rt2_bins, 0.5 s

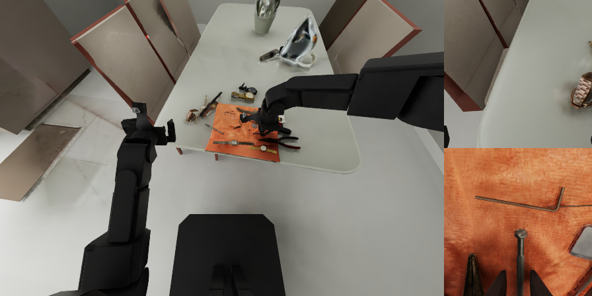R 569 -145 16, 0 -1 -100, 100 -2 0, 17. L 540 254 120, 94 7 -33, 3 -99 -13, 99. Base. Camera 219 27 491, 50 0 -87, 0 -100 0

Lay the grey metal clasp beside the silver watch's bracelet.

0 132 166 147 131 129 161 208 128 128 128 128 128 128 1 128 128 128
